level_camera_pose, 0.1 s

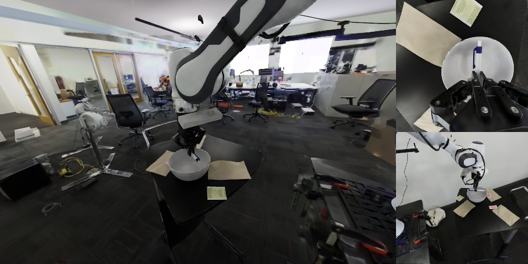R -43 299 465, 2 100 -1, -88 1 -48, 9. Camera 401, -2 42 91, 100 5 0
R489575366502600499412501452009

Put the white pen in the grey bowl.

R487575367501600500412501453000
